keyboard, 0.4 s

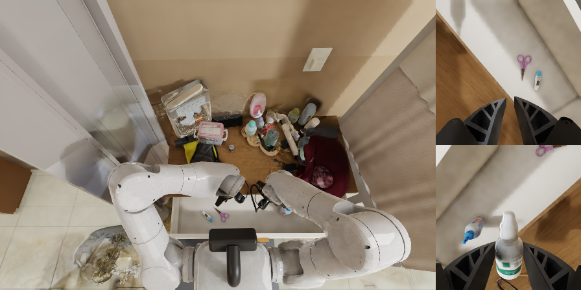R 212 969 205, 6 100 8, -72 -1 70, 30. L 19 971 207, 0 100 1, -59 1 -81, 20. Camera 1031, -2 90 43, 100 2 0

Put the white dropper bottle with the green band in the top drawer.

R> d1 f43 s31 k6 e2 l1 x30 L> d23 r7 w52 q5
